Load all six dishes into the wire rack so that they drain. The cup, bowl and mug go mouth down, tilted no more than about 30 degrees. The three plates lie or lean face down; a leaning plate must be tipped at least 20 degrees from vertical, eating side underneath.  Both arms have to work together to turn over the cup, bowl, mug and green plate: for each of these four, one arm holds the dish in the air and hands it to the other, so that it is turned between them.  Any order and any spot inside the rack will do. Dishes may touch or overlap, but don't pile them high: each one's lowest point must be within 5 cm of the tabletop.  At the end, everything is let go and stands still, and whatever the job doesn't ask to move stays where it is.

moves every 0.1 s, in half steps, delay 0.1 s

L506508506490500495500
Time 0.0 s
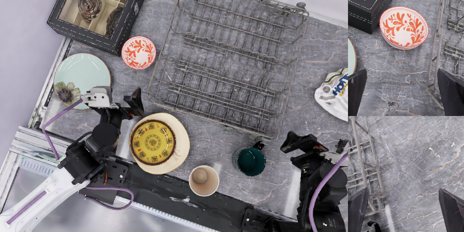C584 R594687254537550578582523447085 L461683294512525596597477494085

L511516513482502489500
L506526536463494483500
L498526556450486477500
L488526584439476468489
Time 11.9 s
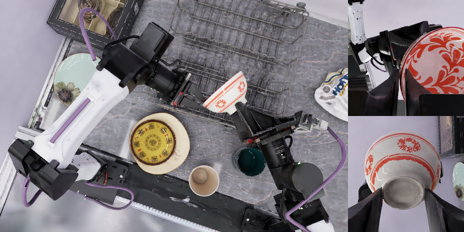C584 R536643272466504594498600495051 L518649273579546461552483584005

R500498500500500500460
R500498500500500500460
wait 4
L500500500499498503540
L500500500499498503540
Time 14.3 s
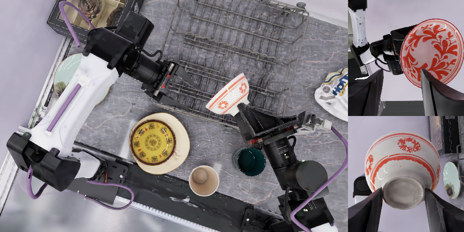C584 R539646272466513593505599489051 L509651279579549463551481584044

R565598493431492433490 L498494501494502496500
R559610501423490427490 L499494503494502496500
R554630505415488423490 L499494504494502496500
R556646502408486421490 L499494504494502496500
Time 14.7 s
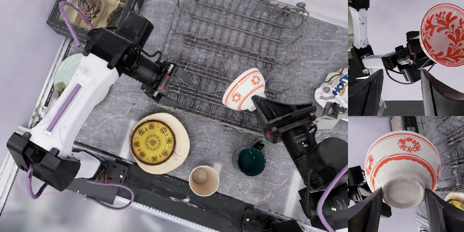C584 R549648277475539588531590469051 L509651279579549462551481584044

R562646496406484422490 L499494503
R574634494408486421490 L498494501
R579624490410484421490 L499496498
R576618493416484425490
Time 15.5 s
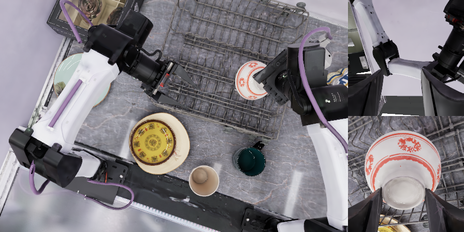C584 R561673296509587548573527438051 L508650279580546461552482584044

R535616454456492470490
R528602446463494479490
R523598444466496482490
R519590445470496485490
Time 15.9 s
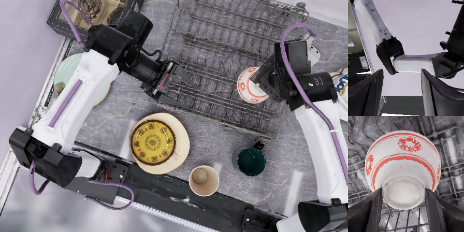C584 R564685296516591539577514437051 L508650279580546461552482584044

R518578447470496487490
R515562451473496488490
R516550452475496487490
R515546451473496488490
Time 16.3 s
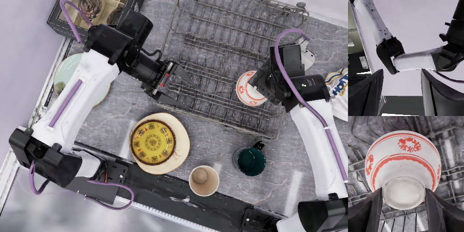C584 R565690296517591538577512437051 L508650279580546461552482584044

R516548446471496489490
R515546444471496489490
R515546444471498489490
R514544447473498488490
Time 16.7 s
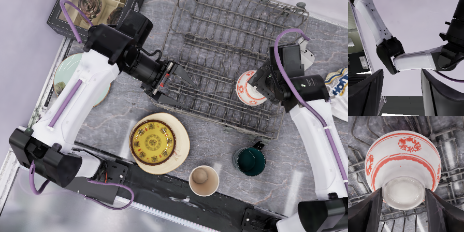C584 R565691295517591538578511438051 L508650279580546461552482584044

R512532454476498491490
R507518464483498493490
R502504476489498498490
R502498487
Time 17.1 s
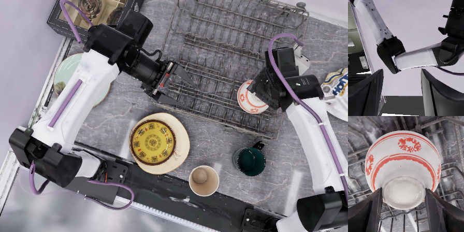C584 R567696291521593529578502438051 L508650279580546461552482584044

R500496494
R499496498
R499496503
R497496505
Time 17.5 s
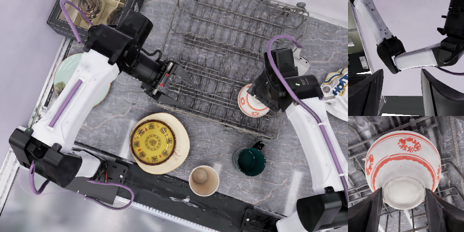C584 R567696289522594526579499438051 L508650279580546461552482584044

R498496507
R498496507
R497496505
R497496505
R497496505
R497496505
R498498507504502501490
R497502510
R497510510
R499518509
R499526504
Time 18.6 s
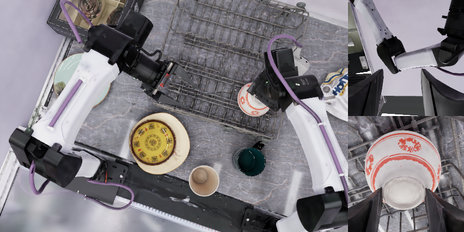C584 R567696290521594527579500438051 L508650279580546461552482584044

R499536498
R501538491
R501532491
R500522494
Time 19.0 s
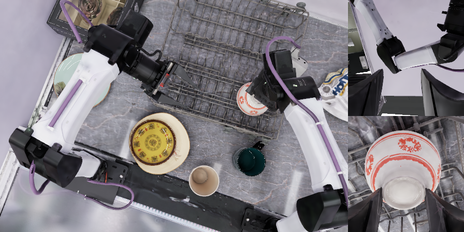C584 R567699290521594528579501438051 L508650279580546461552482584044

R501514497
R501514496498500501526
R500512494498500501526
R500514494497500499525
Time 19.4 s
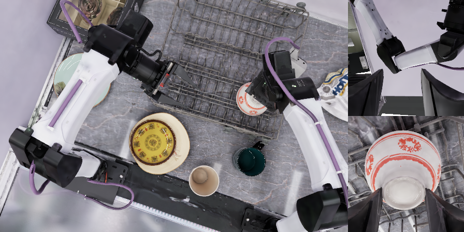C584 R567700290521593529579501438062 L508650279579546461552482584044

R501514491
R501510491
R500506494
R501502496
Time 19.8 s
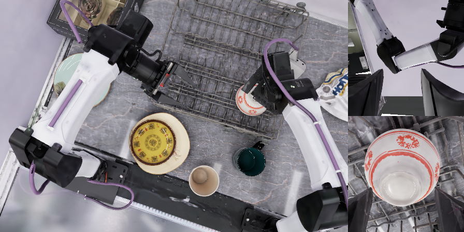C584 R567701290521594528579501438076 L508650279579546461552482584044

hold
hold
R500494494496500501500
R500490487494500500500
R497470484493500504500 L506514494511506507500
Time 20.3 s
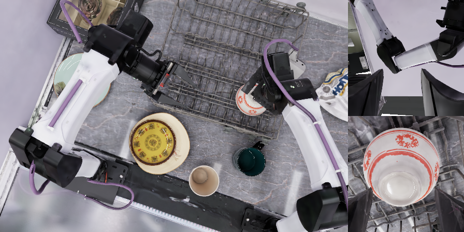C584 R567702289521594528579500438076 L508650279579546461552482584044

R494450481492498509500 L511530490524512515500
R490410478497500522500 L529550473542526524500
R487376473501500535500 L546562461556538529500
R492342456507502552500 L565570448575554534500
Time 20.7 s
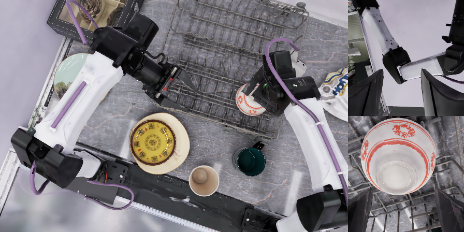C584 R566698287518595524579500439076 L510655276573556460558481579044

R504312444512506566500 L574576445588562536500
R509294432517508576500 L578580448596566535500
R506292424519506582500 L579586452601568536500
R500300420522504583500 L578586461603566535500
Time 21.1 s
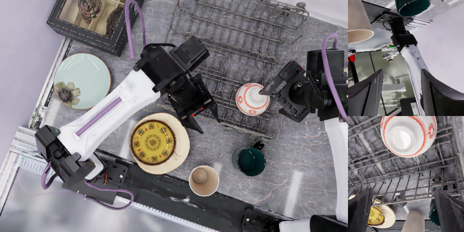C584 R569673282494595531571526434076 L522666264547580463584472546044

R498306418522502583500 L578584469606566532500
R498324427523502575500 L580580469604566528500
R498338433525502568500 L583574470603566524500
R492372446522500552500 L580564473595560519500
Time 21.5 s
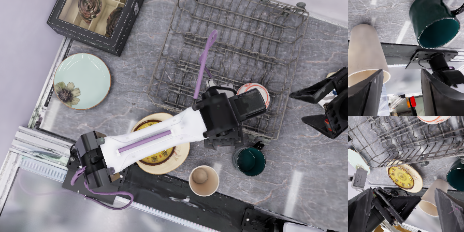C584 R575648273467584543551554433076 L535679251523597490597477499044

R489398455520496540500 L575554477585554514500
R483428468515494526500 L556536492566540509500
R482450477513492519500 L547518503552530504500
R482462483513494513500 L531498517535516499500
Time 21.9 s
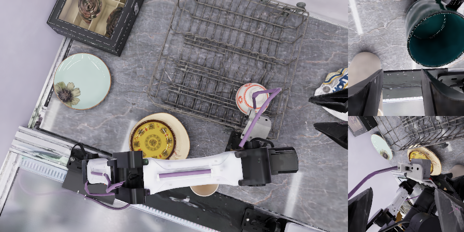C584 R577637269456575548540565435076 L545689241514598517594492466044

R485464486511494509500 L517488526526508495500
R487468487511494507500 L511482526518504496500
R490470491511496507500 L510482522515504495500
R493474492510496505500 L510482518511504496500
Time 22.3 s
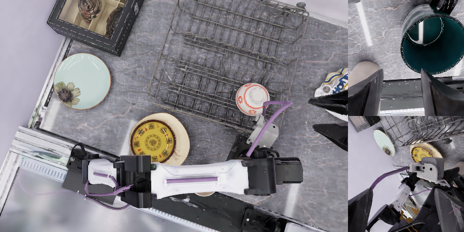C584 R576636268453574549539567437076 L547691242514596524592496462044

R496478493510498503500 L510484516511504496500
R496484495506498500500 L509486514509504495500
R497492499 L503492509506502498500
L499498504
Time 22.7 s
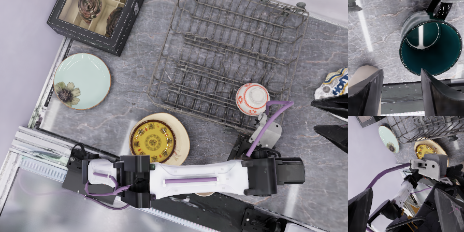C584 R575632267451570551538570440076 L548689244516595528592496460044

R501506504
R501508504
R501508504
R501508504
R501508504
R501508504
R503508503
R503508503
R503508503
R501508504
R503506503
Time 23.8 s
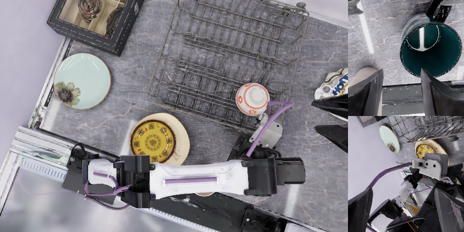C584 R575632267451570552539571441076 L549689244517594529592496460044

R503504501
R503504501
hold
hold
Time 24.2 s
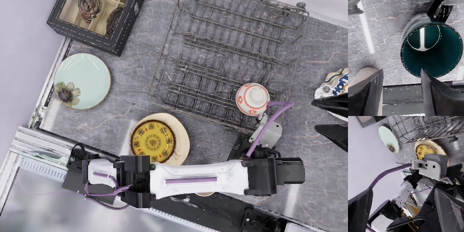C584 R575632267451571551539570440076 L548689244516594529592496460044

hold
L506504500499500498500
L513510500501500496500
L513528500
L511542501
L510554503499500498500
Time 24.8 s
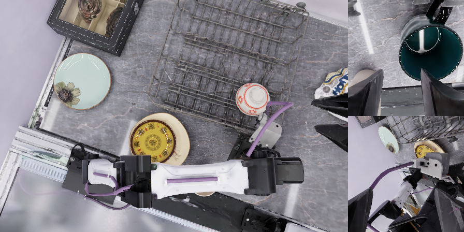C584 R575633267451571551539570440076 L549692244516594529592496460044

L510552503499500498500
L511544502
L511538501
L509528501499500498500
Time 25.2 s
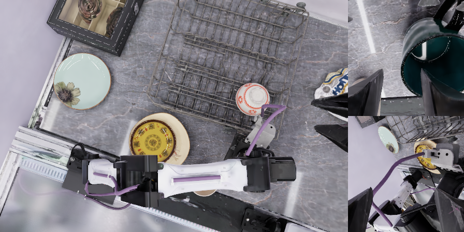C584 R575633267451571551539570440076 L548700244515595529592498460044

L509518501
L509508501
L507508502
L503508501
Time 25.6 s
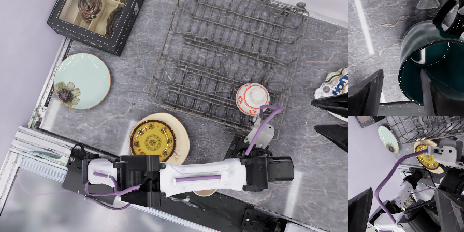C584 R575633267451571551539570440076 L549702244516594529592497460044

L501510502
L501510502
L501510502
L500508500499500503460
L499508503499500503460
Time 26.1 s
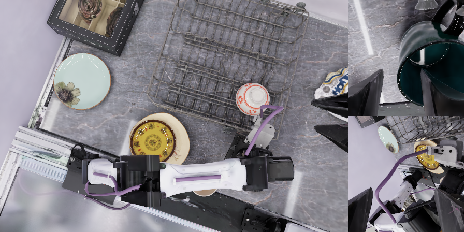C584 R575633267451571551539570440076 L549702244517594529592496460038

L498508501499500503468
L498508501501500502495
L499506503501500502495
L499506504501500502495
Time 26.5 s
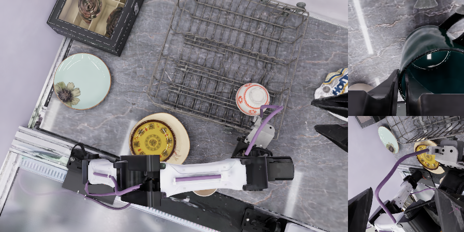C584 R575633267451571551539570440076 L549702244517595528591496460006

L499506504
L499506503
L496504499501498502495
L492500494
L488494483
L484488472501496504495
L476482455
L471476440
L467466427501500504495
L462458420
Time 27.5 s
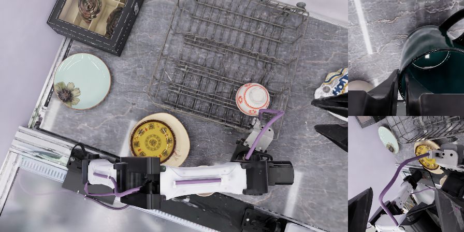C584 R575633267451571551539570440076 L548702241515594530592497462006

L473438433503508497495
L486418452505512490495
L503388490513522477495
L518358521521532463495
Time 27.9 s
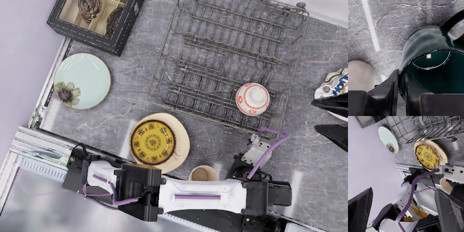C584 R575633267451571551539570440076 L545702232512595530590502457006

L519330557535546448495
L518316585546556436495
L509318601555562431495
L512324616560564429495
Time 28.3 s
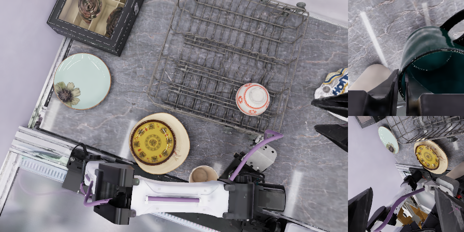C584 R575633267451571551539570440076 L542689237530589535579498439006

L516328615568564426495
L518326604572564425495
L521320588577564421495
L523308575580564418495
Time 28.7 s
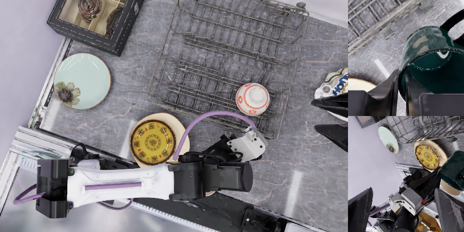C584 R575633267451571551539570440076 L535678253557571541557503418006

L522300560583562415495
L519292551584560412495
L512288540590558410495
L503282533594556409495
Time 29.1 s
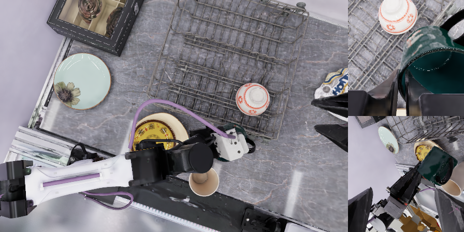C584 R575633267451571551539570440076 L531668264580545540534521408006

R485492501504494507500 L493278523598552408495
R471486501508490512500 L484270514601550407495
R441478499516478522500 L475272506605546410495
R414470495520470529500 L462274500608542413495
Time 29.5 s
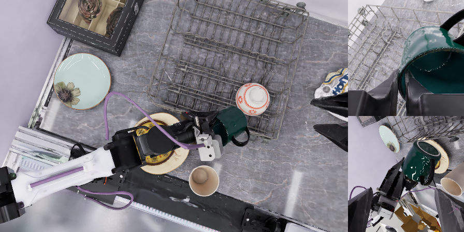C584 R574633267449570551538571441076 L528658272594515532523544413006

R381466485524458538493 L458290493602536421495
R364464478525450542493 L454304488596530427495
R369470475522450541484 L459324478583524438495
R382474476519454538489 L466348474569520447495
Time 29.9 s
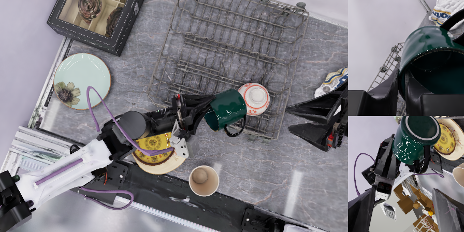C584 R558632265431557543537580454068 L523647278597488521524566428006

R414478483515466531482 L475374468553516457495
R439482487510476524489 L478392467540512463495
R464480493508486516492 L481404468533508468495
R482482496506492513500 L480408473528506471495
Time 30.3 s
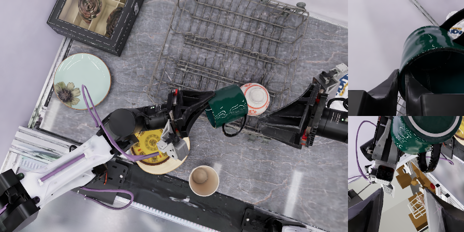C584 R545632262418546533534587464049 L522641278597477512525573436006

R488482496505494509500 L480412477526504472495
R492486494503496508500 L480414479526502472495
R494488494502496506500 L481414481525502473495
R494488494500496506500 L480420484521500474495
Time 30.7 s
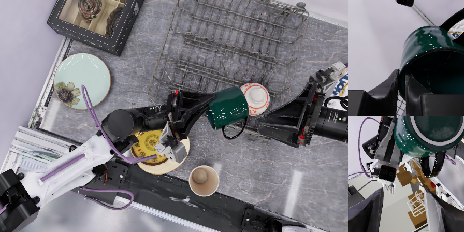C584 R544631262416544533533588466049 L522639276596475509525575438006

R494490494500496506500 L483430487518500477495
R494492496 L486444490513498481495
R497494497 L492462494508498487495
L498478501504498494495
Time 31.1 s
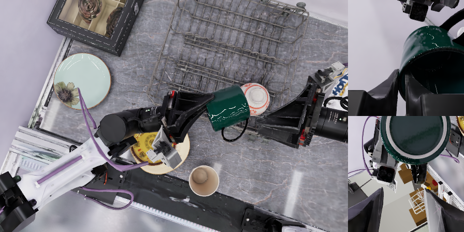C584 R543630261415542531531589466049 L520632274594466506532576444006

L501490502
L503496503
L503504503
L503508503
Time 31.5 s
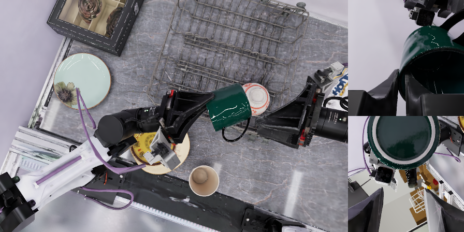C584 R543629261414541531531589466049 L519629274593463505534577446006

L501508504
L502508506
L502508506
L501508504
L503508503
L503506501
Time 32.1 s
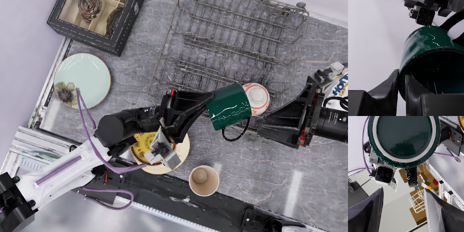C584 R543629261414541531531589466049 L519629274593464506534577446006

L501504502
hold
hold
hold
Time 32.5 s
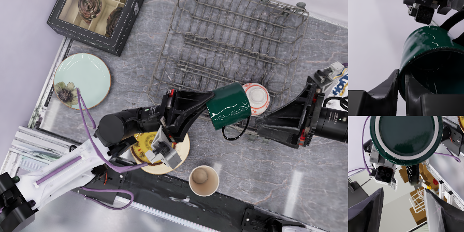C584 R543629261414541531531589466049 L519630275593464507534577445006

R496500506504502501500
R491498511509502501500
R478504510515502501500
R466514505518502502500
R453528499516502505500
R449532498516502505500
